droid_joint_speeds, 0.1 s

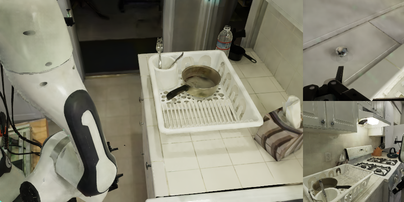R joints -14 19 -11 -162 119 125 -124, 353 -19 -11, 63 47 -62, 6 76 64, 80. Camera 298 -494 706, 25 69 -68, 94 -34 0

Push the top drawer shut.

done
